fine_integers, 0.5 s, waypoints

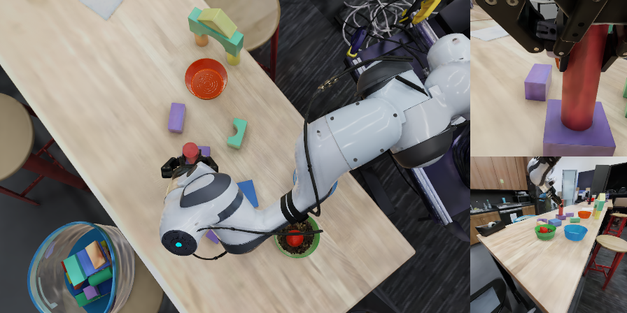R 659 -176 119, -30 -58 -76, -90 44 1, 36. Camera 668 71 1243, -9 -17 -98, -88 47 0
65864,-17602,11931,13181,-21174,4738,3553

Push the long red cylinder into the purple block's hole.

66043,-17445,10157,13216,-21303,4776,0
